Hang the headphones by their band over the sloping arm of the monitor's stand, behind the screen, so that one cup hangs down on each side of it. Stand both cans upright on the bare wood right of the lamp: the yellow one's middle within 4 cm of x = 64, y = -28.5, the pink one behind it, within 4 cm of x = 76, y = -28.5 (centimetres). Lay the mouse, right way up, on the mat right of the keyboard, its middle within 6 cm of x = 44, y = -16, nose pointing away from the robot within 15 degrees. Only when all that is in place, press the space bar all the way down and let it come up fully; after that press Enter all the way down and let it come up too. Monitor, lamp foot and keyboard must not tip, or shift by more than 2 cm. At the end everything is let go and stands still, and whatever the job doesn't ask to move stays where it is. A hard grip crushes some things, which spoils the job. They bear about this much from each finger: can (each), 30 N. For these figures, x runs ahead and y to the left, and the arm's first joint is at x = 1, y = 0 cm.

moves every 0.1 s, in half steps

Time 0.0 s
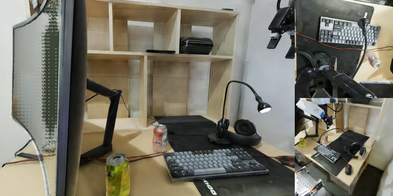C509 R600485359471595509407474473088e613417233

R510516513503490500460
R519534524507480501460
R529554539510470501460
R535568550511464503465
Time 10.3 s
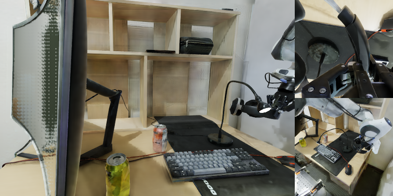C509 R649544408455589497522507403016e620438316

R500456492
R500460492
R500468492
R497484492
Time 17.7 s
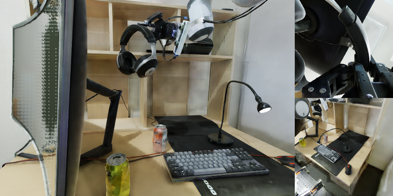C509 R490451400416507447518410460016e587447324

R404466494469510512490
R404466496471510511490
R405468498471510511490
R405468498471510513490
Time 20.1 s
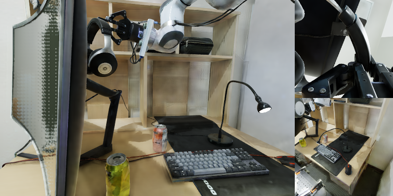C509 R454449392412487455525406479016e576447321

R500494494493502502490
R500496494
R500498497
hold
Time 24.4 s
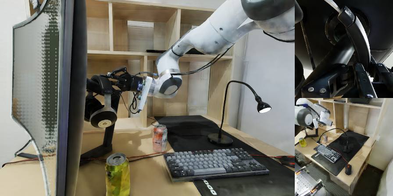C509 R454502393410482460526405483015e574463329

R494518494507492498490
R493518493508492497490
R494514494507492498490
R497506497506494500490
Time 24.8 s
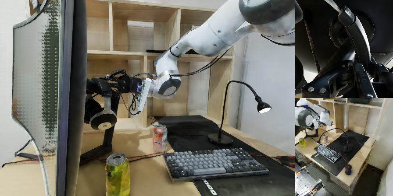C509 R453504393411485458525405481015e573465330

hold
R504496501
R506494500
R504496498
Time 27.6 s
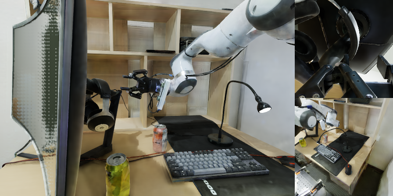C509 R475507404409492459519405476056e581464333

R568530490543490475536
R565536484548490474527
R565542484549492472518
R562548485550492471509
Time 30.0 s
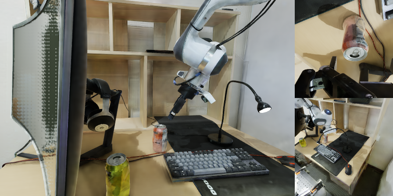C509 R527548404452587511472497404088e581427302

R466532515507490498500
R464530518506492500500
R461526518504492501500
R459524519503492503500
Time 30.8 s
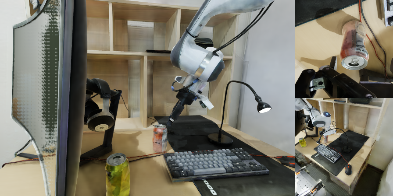C509 R525554403454588512473499404088e579429304

R462508525504492504500
R462506525504492504500
R464504523503492506500
R464504523503494506500
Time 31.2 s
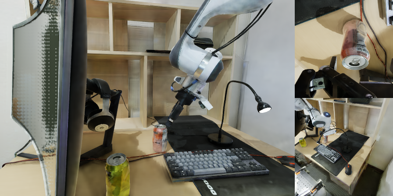C509 R524554404453588512474500403088e579430305

R466504521502494504500
R475502518
R483498512
R493496504
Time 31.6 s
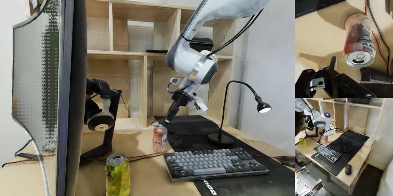C509 R521555407452587512476500403088e577432307

R500494500
R504494496
R506496494
R507496496
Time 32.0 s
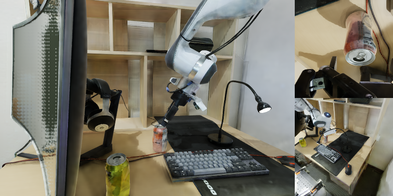C509 R520555407452587512476500403088e577432307

R507496496
R507496496
R506496494
R503496494
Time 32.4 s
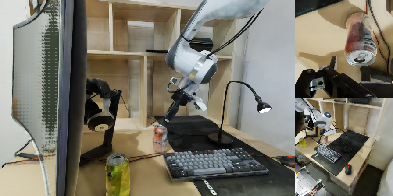C509 R520555407452587512476500403088e577432307

R501496493
R501496493
R501498493
R503498494
R501500496
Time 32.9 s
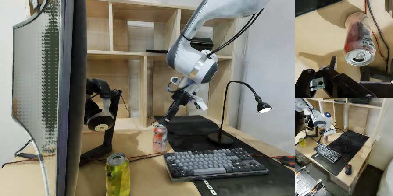C509 R521555407451587511476500403088e577432307

hold
hold
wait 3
R492518503
R487536505
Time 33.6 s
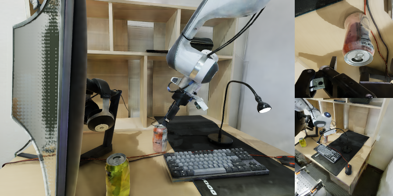C509 R521555406451587511476499403088e577432307

R479550508
R476562513
R478560520
R477554527
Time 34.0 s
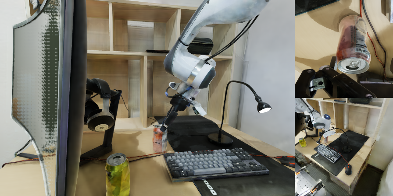C509 R518561404451587509477498403088e576434308

R482538530
R487524531
R491516530
R493512527
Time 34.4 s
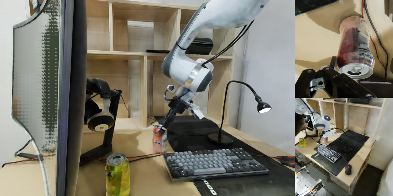C509 R517563404452587509478498403088e574436310

R493512524506504500475
R493512524506504500475
R495512520503502500478
R495512514501500501488
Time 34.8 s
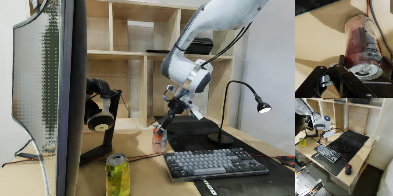C509 R516564407452587512476500403064e574437311

R497508509
R500506503
R501504499
R501504496
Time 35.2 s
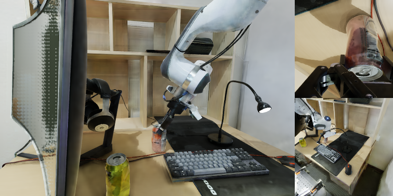C509 R516564408451586512476500403063e574438312

R501504496
R501504496
R501504496
R501504496
R503486494
R503470494
R507448493
R513426493
R514414491
R518408487
R519420480
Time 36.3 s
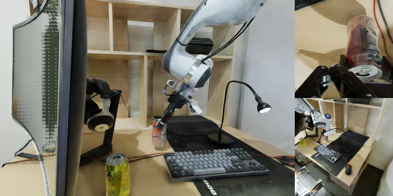C509 R516557410450586513477502403063e575435310

R521434476494502497500
R518452473494502494500
R514466474494502494500
R512472476493502496500
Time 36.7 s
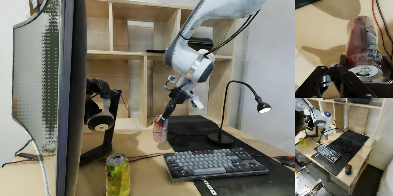C509 R517553410450586513477502403063e577433308

R511474477494502497500
R511474480494502497500
R511474480
R508474483
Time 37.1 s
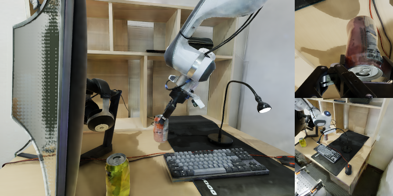C509 R518552409451586512476500403063e577432307

R505480486
R503488491
R501498496
R500506500
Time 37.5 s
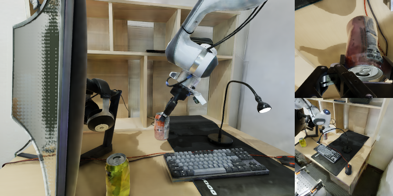C509 R519549407451587512476499403063e578430304

R500508503
R499506504
R499504507
R497504509
R497504509
R497504509
R497504509
R497504509
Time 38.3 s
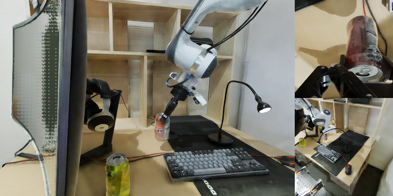C509 R519550406451587511476499403063e578430304

R497502509
R499502507
R499500504
hold
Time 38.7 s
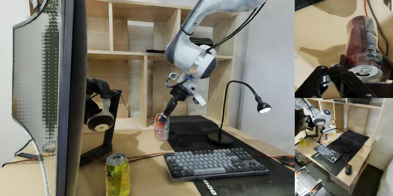C509 R519550407451587511476499403063e578430305

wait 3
R517484514
R536468526500502497500
R553454540498504496500
R562444543497506497500
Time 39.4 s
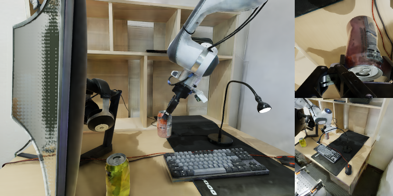C509 R522548411453587513475501403063e578430305

R563436541493506499500
R563434538493506499500
R563432535493508499500
R560432536493508499500
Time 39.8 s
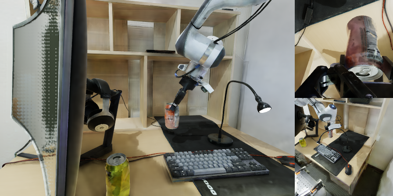C509 R534539420455588514472501404063e581430306

R559434534493508499500
R559436534493506499500
R560436536493506499500
R562438537491506497500
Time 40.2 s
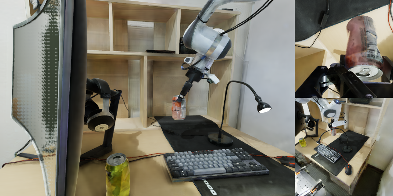C509 R543530427457589515469501405063e584429307

R560438538491508497500
R560440541493508496500
R560448544494508497500
R562454545494508497500
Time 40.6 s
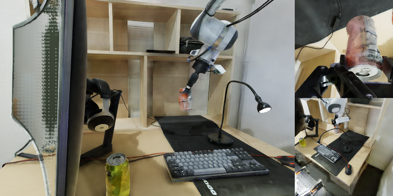C509 R553520433459590516465500406063e587430308

R569466544493510499500
R574472544494512500500
R582484542496514502500
R584492539497514503500
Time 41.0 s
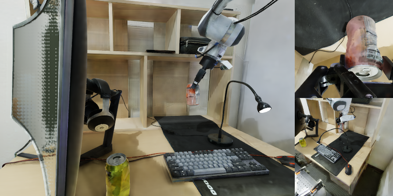C509 R565516440460590518460500408063e590432311

R584502534499516504500
R583508529500516506500
R578516525500518508500
R577520524503518511500
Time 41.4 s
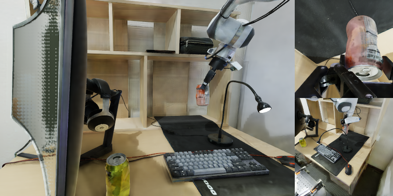C509 R580517444462590521452500412063e593433314

R576524525506516511500
R578526525507514510500
R580528524507512510500
R578530522507510510500
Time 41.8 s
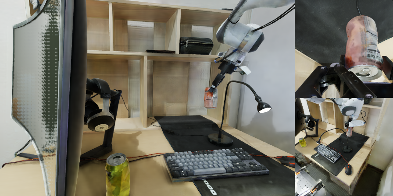C509 R593521447461589525446500416063e597435316

R580530521507508510500
R580530524506508508500
R581528525506506506500
R580528527506504506500
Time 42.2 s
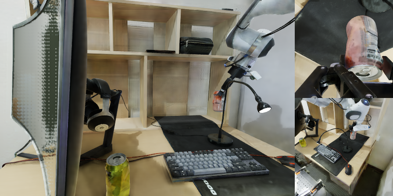C509 R607526448461588528442500419063e601438319

R578528528506502506500
R577530527503500506500
R578530525502498507500
R578530525502498507500
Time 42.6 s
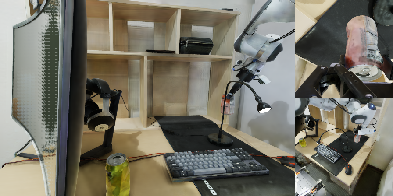C509 R621531451462588529440501420063e606443323

R578530525502498507500
R577530527502498507500
R574534527502498507500
R573538528503498506500
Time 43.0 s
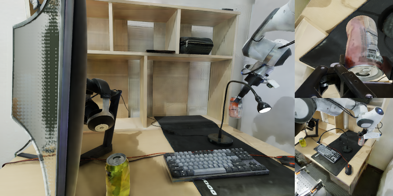C509 R634536453463588529439501420063e612449327

R561552526504498507500
R550564523504498507500
R529578519503496508500
R510582518503496508500
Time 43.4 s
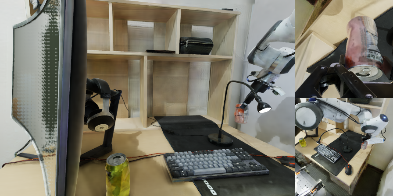C509 R644547454463588529439500421063e617457331

R496562516503496508500
R490552516504498507500
R489542517507498507500
R492536517507500507500
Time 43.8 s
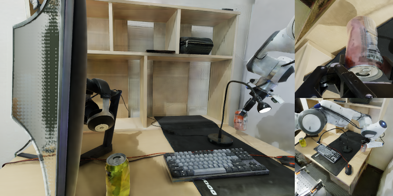C509 R644556454462589527440499420063e618463333

R493524516507500507500
R495522514507500507500
R496518516509500505500
R495518514509500505500
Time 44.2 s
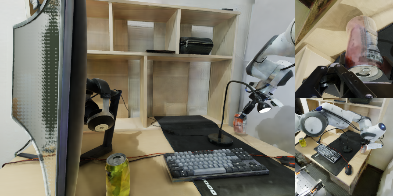C509 R644560454462588527440499420063e619466334

R495518514509500505500
R493512513507500507500
R493512513506500506500
R496512513506500506500
